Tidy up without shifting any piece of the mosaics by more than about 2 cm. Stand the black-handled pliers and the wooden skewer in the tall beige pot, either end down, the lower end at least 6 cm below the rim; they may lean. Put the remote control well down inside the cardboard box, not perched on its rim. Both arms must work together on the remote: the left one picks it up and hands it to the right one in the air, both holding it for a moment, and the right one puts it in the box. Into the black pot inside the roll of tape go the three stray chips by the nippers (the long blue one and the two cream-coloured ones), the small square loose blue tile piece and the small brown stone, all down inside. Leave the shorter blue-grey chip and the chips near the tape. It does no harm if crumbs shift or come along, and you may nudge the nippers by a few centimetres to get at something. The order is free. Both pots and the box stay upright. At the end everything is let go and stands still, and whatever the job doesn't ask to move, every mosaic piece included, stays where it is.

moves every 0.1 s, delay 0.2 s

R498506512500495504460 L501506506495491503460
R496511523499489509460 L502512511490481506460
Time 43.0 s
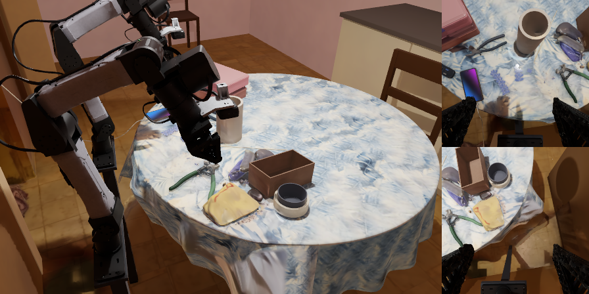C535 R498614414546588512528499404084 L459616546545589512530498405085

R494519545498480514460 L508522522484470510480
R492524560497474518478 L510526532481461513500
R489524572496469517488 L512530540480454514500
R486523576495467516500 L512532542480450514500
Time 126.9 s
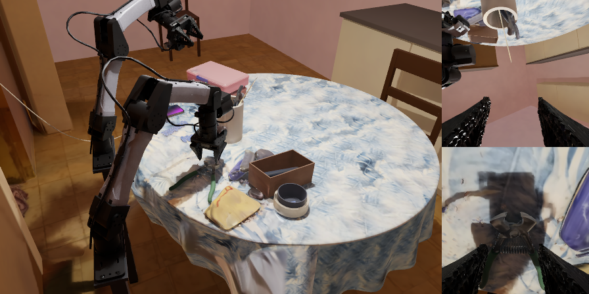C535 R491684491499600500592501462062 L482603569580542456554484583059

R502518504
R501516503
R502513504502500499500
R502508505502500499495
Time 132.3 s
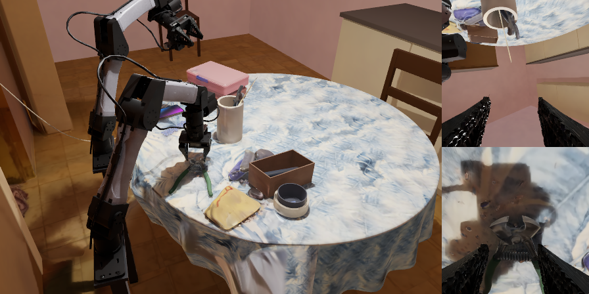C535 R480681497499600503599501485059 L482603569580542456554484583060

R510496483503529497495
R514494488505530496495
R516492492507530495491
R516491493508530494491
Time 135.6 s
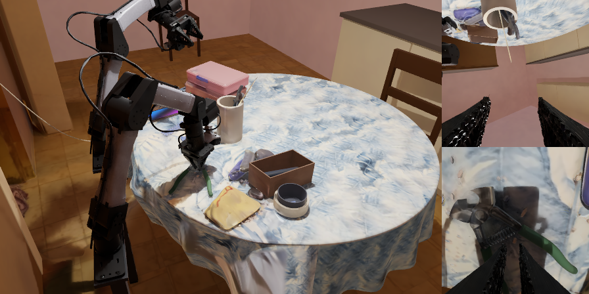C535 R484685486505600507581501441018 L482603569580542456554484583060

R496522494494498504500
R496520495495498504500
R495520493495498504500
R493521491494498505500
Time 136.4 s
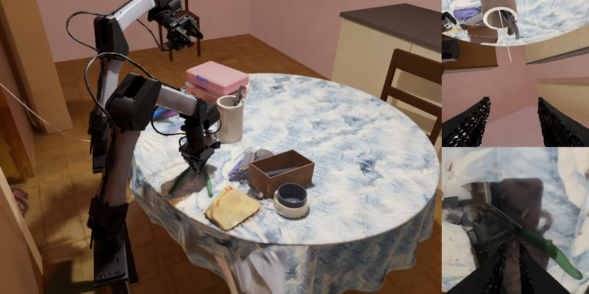C535 R483688485503600504581500441018 L482603569580542456554484583060

R494517492495498504500
R494517492495498504500
R495515493496498503500
R496510495497499502500
R497506496
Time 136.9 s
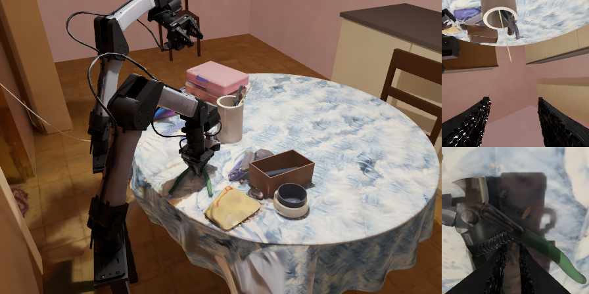C535 R483691484501600502582500443018 L482603569580542456554484583060

R497504496
R497504496
R497504497499500501495
R497504497499500501495
R497504497499500501493
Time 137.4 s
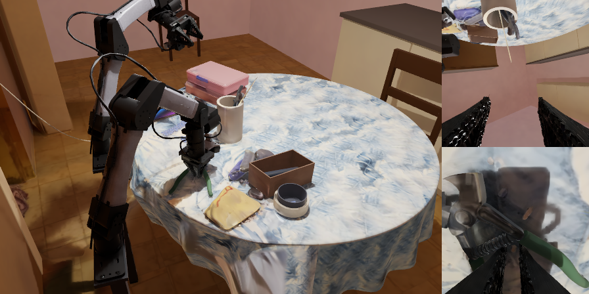C535 R483691484501600501582500443016 L482603569580542456554484583060

R497504497499500502494
R497504497499500502495
R497504496499500501495
R497504496499500501495
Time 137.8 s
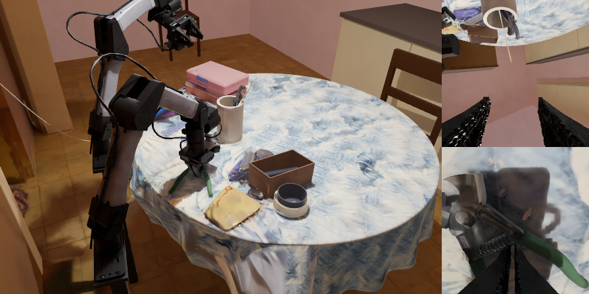C535 R483691484501600502582500443006 L482603569580542456554484583060

R497504496499500501495
R496504496499500502506
R496504496
R496504496
R497504496
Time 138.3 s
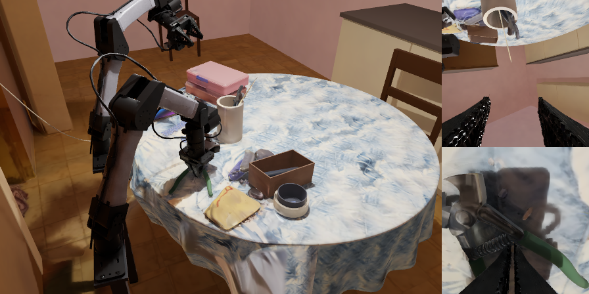C535 R483691484501600502582500443006 L482603569580542456554484583060

R497504496
R497504496
R497504496
R497504496
R497504496
R497504496
R497504496
R497504496
R497504496
R497504496
R497504496
R494491492497501503500
R491479487495501504500
R500467483495504504500
R509454480495507504500
R535444478499513500500
R553439475502517498500
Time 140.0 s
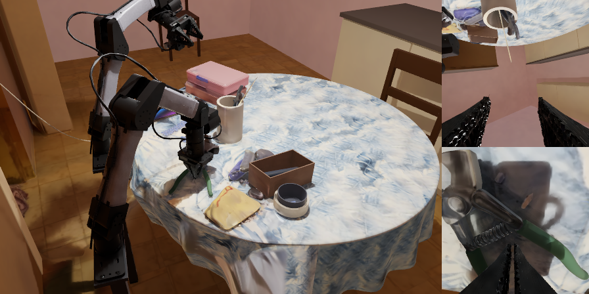C535 R482689480497600496581500441006 L482603569580542456554484583060

R565441468503521497500
R570445463503521496500
R570454462503520495500
R568464461503519496500
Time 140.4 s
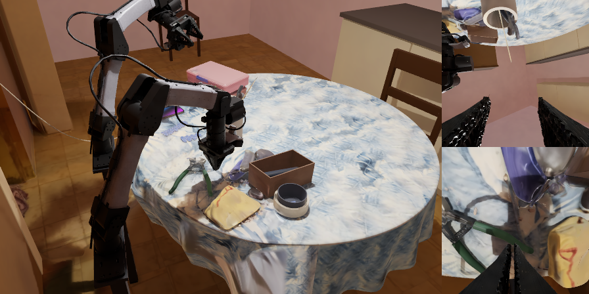C535 R509670471504600504563501422006 L482603569580542456554484583060

R569472461503518494500
R573474462504517492500
R574485466505515489500
R575494470505514488500
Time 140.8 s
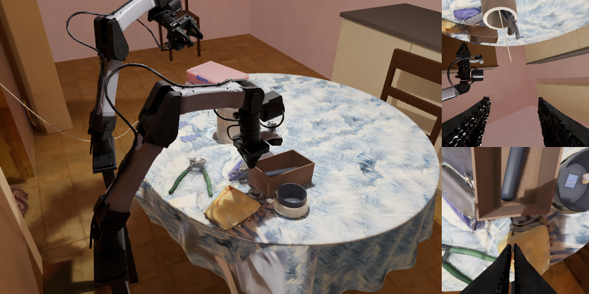C535 R536663458514599508544501410006 L482603569580542456554484583060

R562512479504510491500
R553522488503507492500
R534526497502503494500
R527521504502501493500
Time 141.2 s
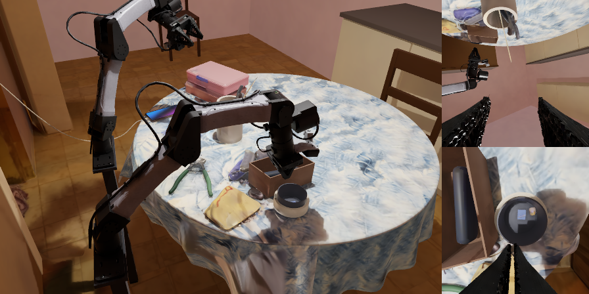C535 R554671449519598507533501406006 L482603569580542456554484583060

R521515509502500493500
R516518508502500495500
R509523506
R503525504500500500500
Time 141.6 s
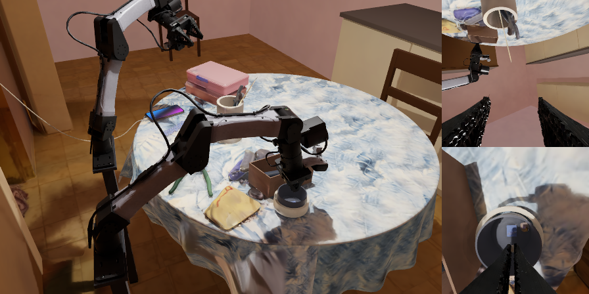C535 R559677449523597508532501405006 L482603569580542456554484583060

R503514504
R508500506501500496500
R508495506502500496500
R506495505501500496500
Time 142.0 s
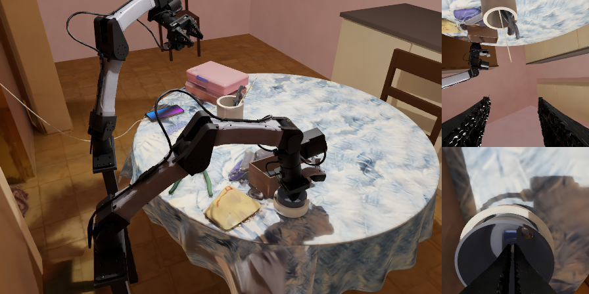C535 R558685448520598507532500405006 L482603569580542456554484583060

R505495505501500497514
R504495505501500497511
R504493505501500497505
R503494504
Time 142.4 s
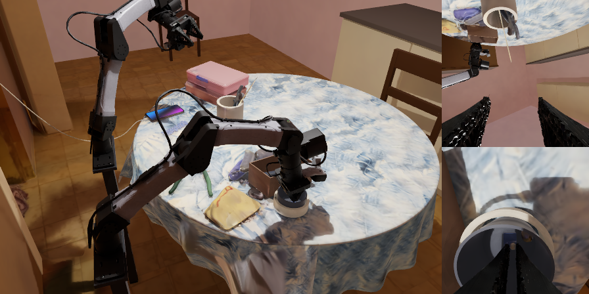C535 R558685449521598507532500405018 L482603569580542456554484583060

R502494504
R501495503
R501495502
R501495500
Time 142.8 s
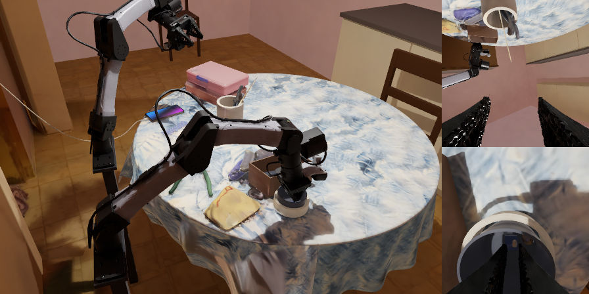C535 R559685450522597508532500405017 L482603569580542456554484583060

R501495500
R495487497499500502500
R490478496499500504500
R490467496499501504500
R491463496499501504500
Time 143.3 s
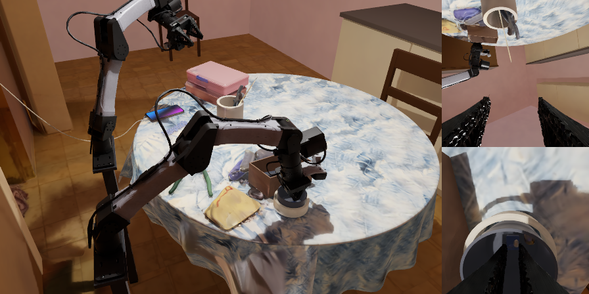C535 R559683450522597508533500405017 L482603569580542456554484583060

R487463498500503504500
R481470500500505506500
R464482506499506511500
R453484515499507512500
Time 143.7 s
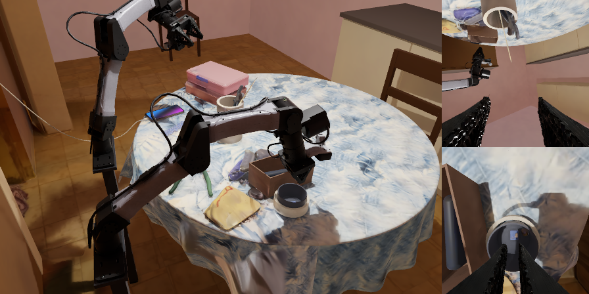C535 R560664451528595511530502405017 L482603569580542456554484583060

R438492529498505515505
R428485539499503513505
R425482546499502510500
R425486548500501508500
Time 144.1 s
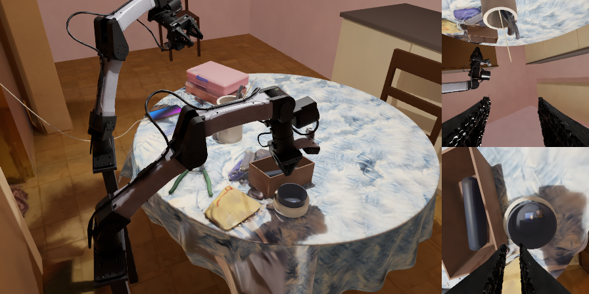C535 R546665460516598508528503404021 L482603569580542456554484583060

R428496547500501506500
R431507546500500505500
R435514547501499503500
R438517548502498501500
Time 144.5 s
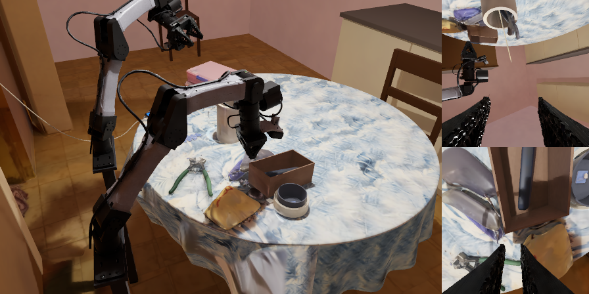C535 R520665477506600505533503406021 L482603569580542456554484583060

R448519542504498499500
R457519536505498498500
R476522522505500498500
R489525513504501498500
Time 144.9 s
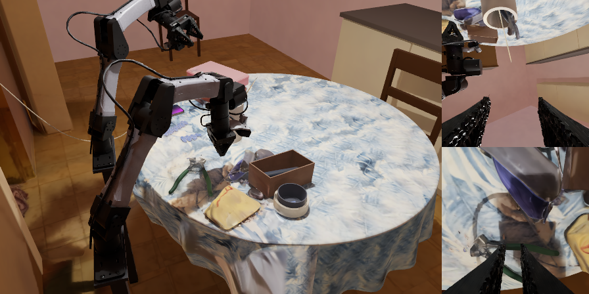C535 R498674492503600504541502409021 L482603569580542456554484583060

R498525502503503499500
R498524497501503500500
R499515496
R501506498
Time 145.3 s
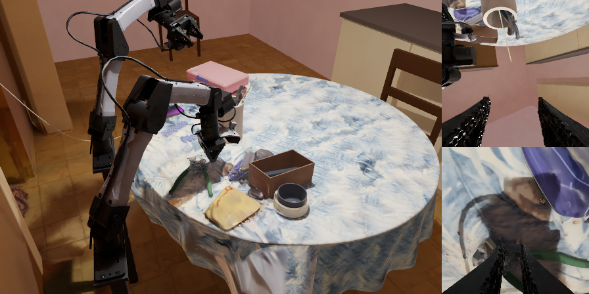C535 R494685493504600505541503409021 L482603569580542456554484583060

R502501498
R500500497
R499500495
R499500495
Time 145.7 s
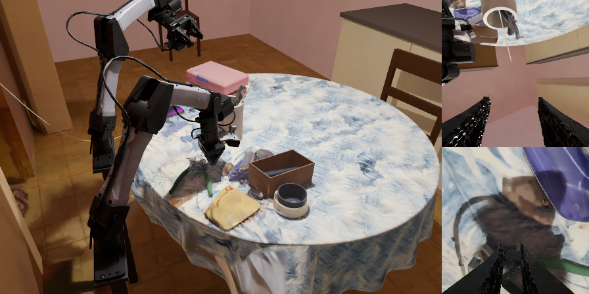C535 R495685494505600506540504409021 L482603569580542456554484583060

R498500495
R497500496
R498500497
R499498499
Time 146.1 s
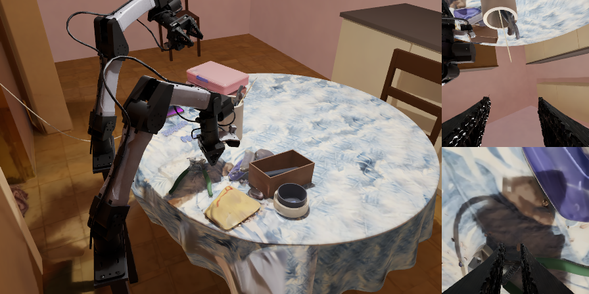C535 R495686494504600506540504408021 L482603569580542456554484583060

R500497500
R500497500
R500497500
R500498500
R500498500
R500498500
R500498500
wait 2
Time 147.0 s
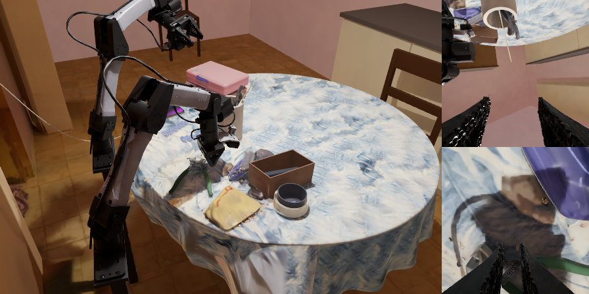C535 R494686494504600506540504408021 L482603569580542456554484583060

hold
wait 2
R498501498
R495501497
R496503498499500501500
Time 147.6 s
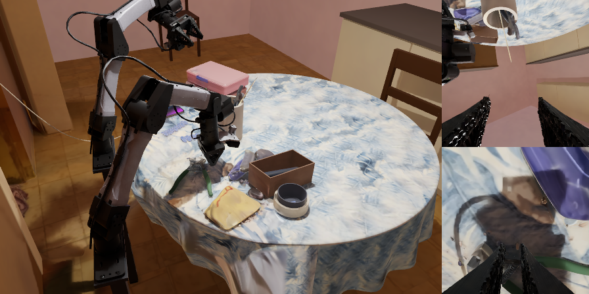C535 R494686493504600506539504408021 L482603569580542456554484583060

R498503500
R500502502
R500502502
R499505501
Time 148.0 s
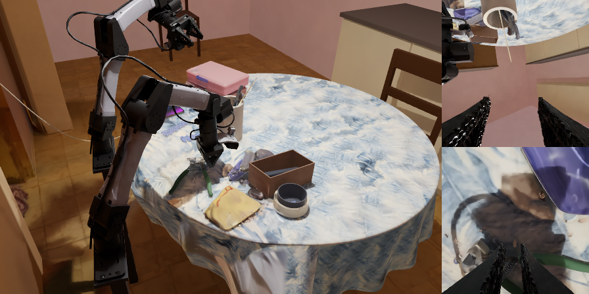C535 R493686492504600505539503408021 L482603569580542456554484583060

R498507500499500501500
R498510499498500502500
R498512500
R498514499497500502500
R498516499497500502500
R498517499497500502500
R497518498496500503500
R497521498496499503500
R496524497495499504500
R496524497495499504500
R496524497495499503500
R497521497496499503500
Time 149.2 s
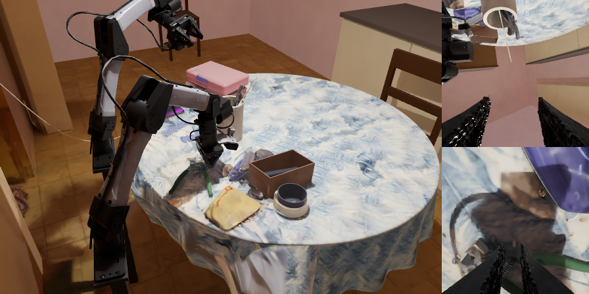C535 R493687492503600504539503408021 L482603569580542456554484583060

R497520498496499503500
R497520498496499503500
R497520498496499503500
R497517498497499502500
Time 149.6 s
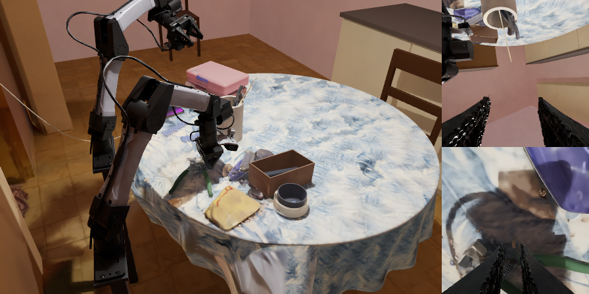C535 R493688491502600503539502408021 L482603569580542456554484583060

R499510500
R500504501
R499504500
R499504500499500501495
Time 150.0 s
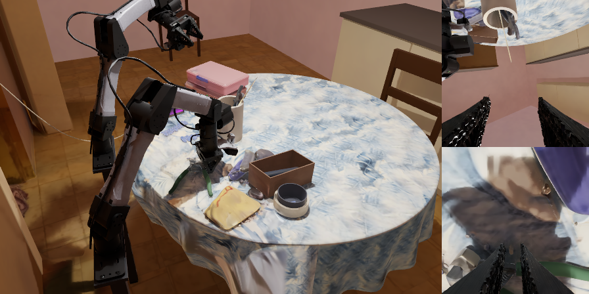C535 R492691491500600501539501408020 L482603569580542456554484583060

R499504500499500501495
R500504501499500500491
R500504501500500500492
R500504501500500501494
R500504501500500501495
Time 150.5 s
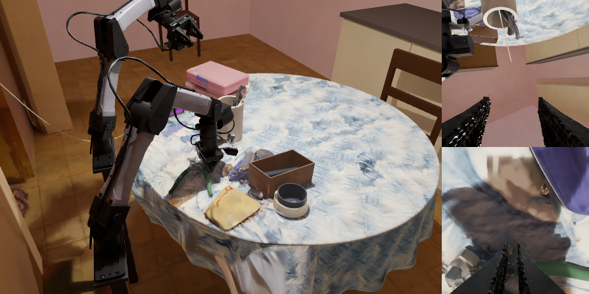C535 R492691490501600500539500408010 L482603569580542456554484583060

R499504501500500501495
R499504500
R499504500
R499504500
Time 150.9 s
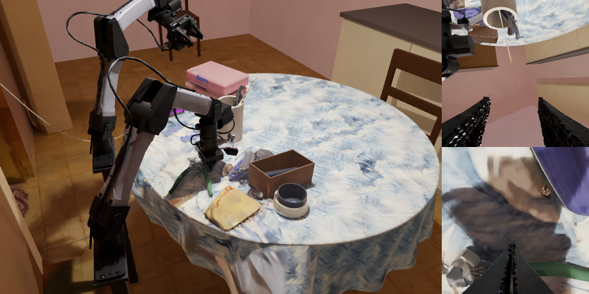C535 R492691491500600501539501408004 L482603569580542456554484583060

R499504500499500500506
R499504500
R499504500
R500504499
R500504499
R500504499
R500504499
R500504499
R498492495498499502500
R495479490496499503500
R501466485496498503500
R507453480497497503500
R526443470499498501500
R541437458501500499500
R554434450503501497500
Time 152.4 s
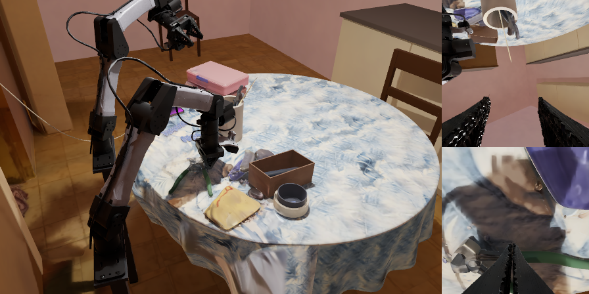C535 R495685488497600498540500408004 L482603569580542456554484583060

R558434447504501494500
R561438449505500491500
R562444450505499489500
R565456452504498487500
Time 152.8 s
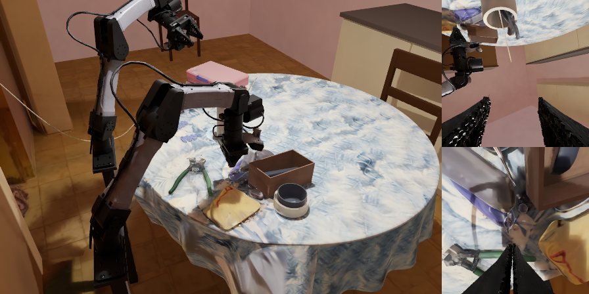C535 R517672473502600503533503406004 L482603569580542456554484583060

R570470453503497487500
R569492456501497488500
R569505460500497488500
R555516472499496490500
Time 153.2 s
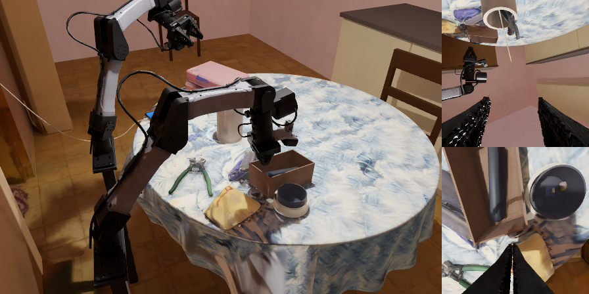C535 R544664456516598509530504405004 L482603569580542456554484583060

R547519484499496490500
R534516495500496490500
R528511503501496490500
R521508504501497491500
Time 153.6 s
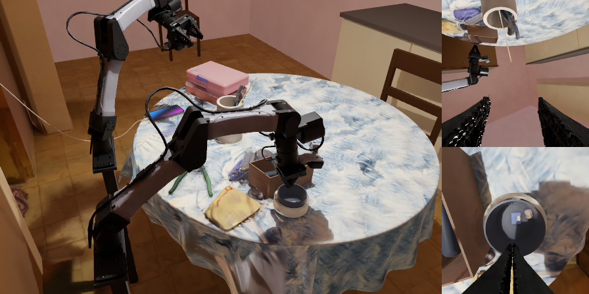C535 R556676449518598508530502405004 L482603569580542456554484583060

R515514503500498494500
R507519501499499497500
R503519499499499498500
R503508499
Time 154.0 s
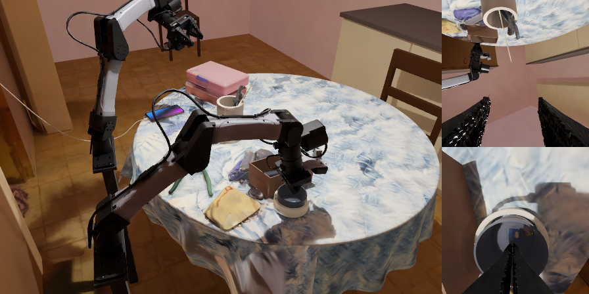C535 R558683449520598508531502405004 L482603569580542456554484583060

R506497500500499496500
R510488501500499494500
R509488501500499495500
R508488501500499495500
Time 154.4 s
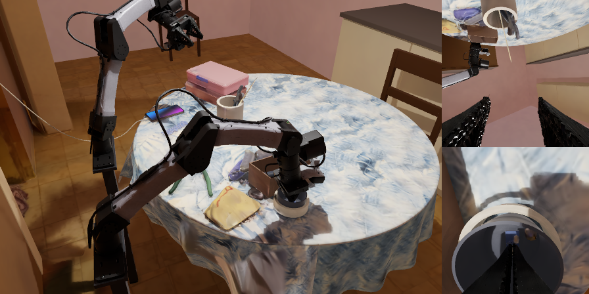C535 R557687449519598508531502405004 L482603569580542456554484583060

R508488501500499495500
R507488501500499495500
R506488500500499496500
R505489500500499497500
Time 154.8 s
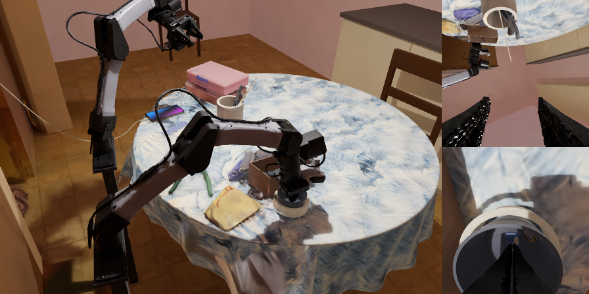C535 R558686449520598508532502405004 L482603569580542456554484583060

R503489500
R503490499
R501493499
R501493499
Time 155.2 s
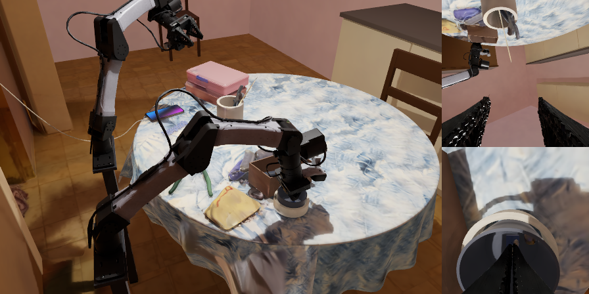C535 R559685449521597509533501406004 L482603569580542456554484583060

R501493499
R501493499
R500494500
R500495500
R499495500
R499496500
